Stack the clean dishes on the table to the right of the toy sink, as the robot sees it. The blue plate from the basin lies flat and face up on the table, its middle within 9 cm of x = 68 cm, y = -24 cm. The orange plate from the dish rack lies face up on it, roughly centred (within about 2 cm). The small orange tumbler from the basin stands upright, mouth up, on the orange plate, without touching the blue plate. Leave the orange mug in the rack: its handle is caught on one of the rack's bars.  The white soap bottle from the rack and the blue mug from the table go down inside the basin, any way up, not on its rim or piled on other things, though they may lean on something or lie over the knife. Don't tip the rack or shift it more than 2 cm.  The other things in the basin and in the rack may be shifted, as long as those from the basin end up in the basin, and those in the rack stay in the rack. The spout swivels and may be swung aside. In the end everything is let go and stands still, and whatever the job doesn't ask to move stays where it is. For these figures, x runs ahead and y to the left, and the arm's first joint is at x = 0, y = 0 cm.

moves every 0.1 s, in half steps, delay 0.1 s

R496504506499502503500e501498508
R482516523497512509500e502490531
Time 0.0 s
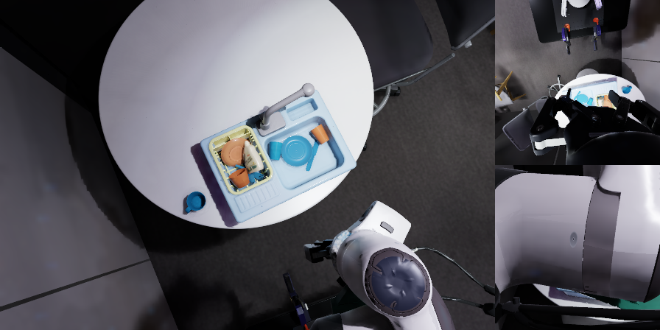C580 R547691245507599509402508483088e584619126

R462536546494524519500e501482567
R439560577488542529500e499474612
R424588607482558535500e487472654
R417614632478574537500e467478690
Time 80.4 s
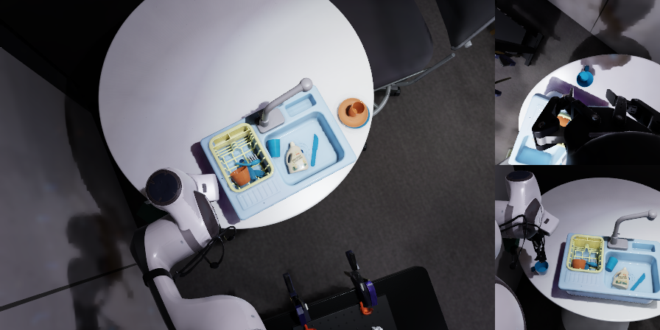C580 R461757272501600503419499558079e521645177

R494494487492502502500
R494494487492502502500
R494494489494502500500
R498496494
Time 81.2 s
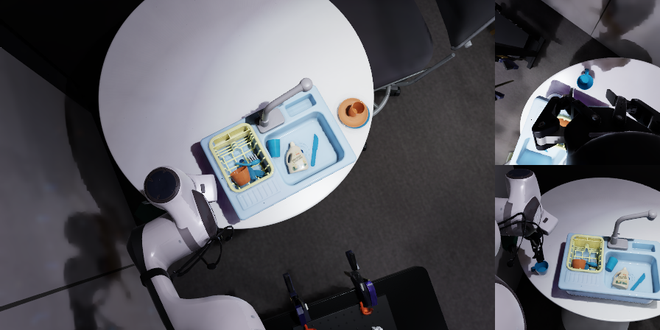C580 R460756270500600500419500559079e521645178

hold
hold
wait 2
R500528500
R501556497
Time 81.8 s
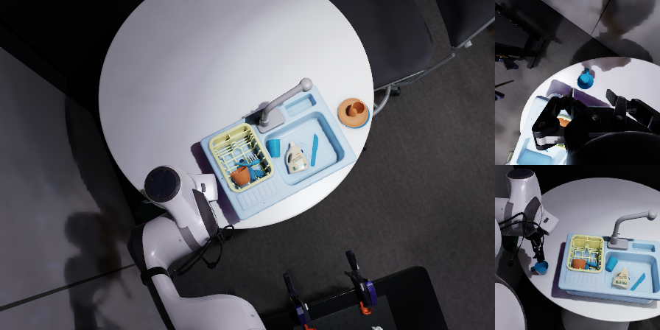C580 R460757271501600500419501559079e521646178

R504578499
R503584501
R502572506
R500560506504496505500
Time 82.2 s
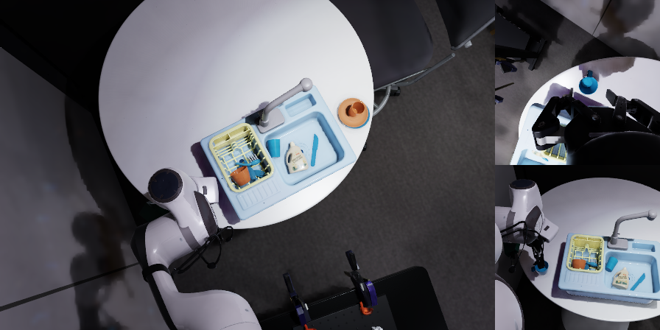C580 R461765269502600498421503561079e519649179

R498544507504494505500
R496534508504494505500
R496526508504494505500
R496522506504494505500
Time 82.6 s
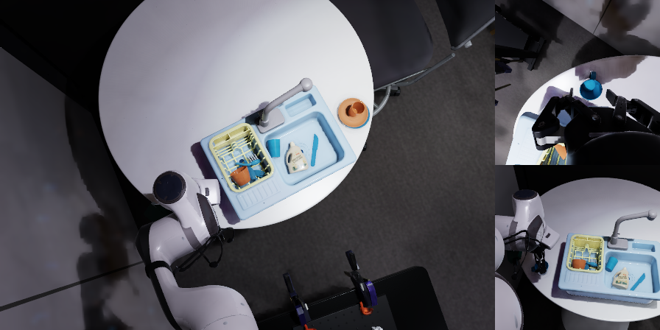C580 R462774269502600498421503561079e516653180

R496520506504494505500
R496520508504494505500
R494520508504494505500
R494522508506494504500
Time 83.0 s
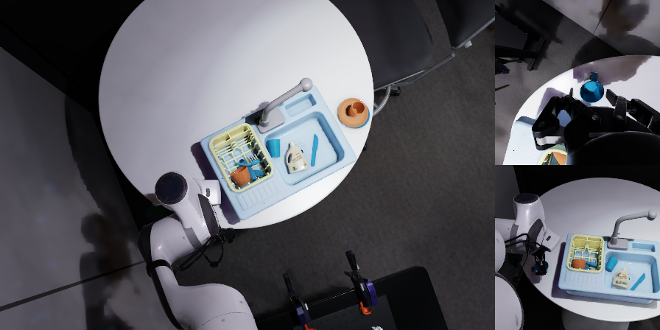C580 R462777269502600498421503561079e515655181

R494516508506494504500
R494510508506494504500
R494504506503494503500
R494500506503494503500
